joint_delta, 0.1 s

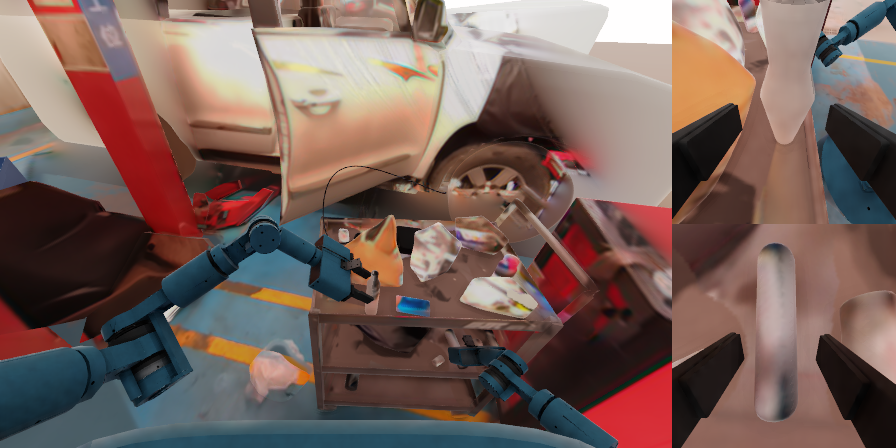R joints 109 -76 52 61 6 -45 -147, 506 -435 461, 49 1 -87, 4 -100 2, 58. L joints -129 -97 144 -84 -56 66 33, 494 -80 837, -3 -79 -61, -100 4 0, 69. Torso joints 144. Base. Camera 58 1 1398, 77 -1 -63, 0 -100 1

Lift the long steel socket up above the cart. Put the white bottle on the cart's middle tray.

R508499494473523517485493 L499482502523503489509492 B500500500
